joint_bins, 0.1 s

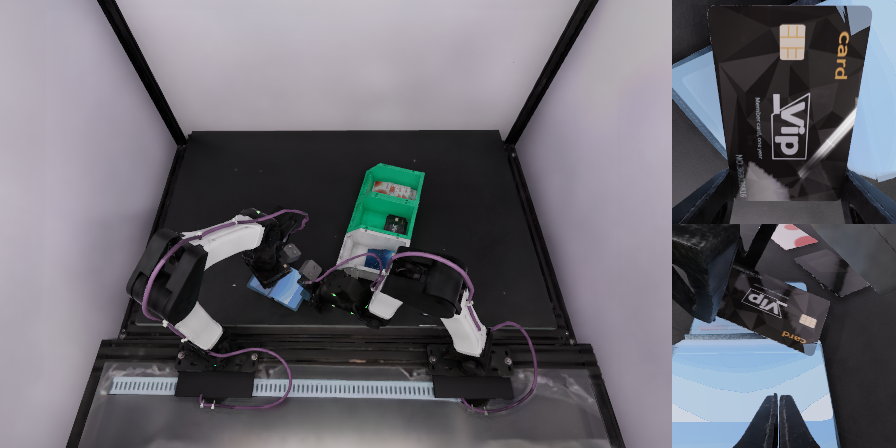R joints 67 119 37 58 5 3, 192 112 29, 43 80 -42, 88 -48 0, 0. L joints -29 92 51 -56 -7 20, 204 213 42, -5 16 -99, -76 -65 -6, 53. Camera -182 -3 965, 51 3 -86, 2 -100 -2

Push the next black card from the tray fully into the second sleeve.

128 128 128 128 128 128 0 128 125 124 132 130 128 147
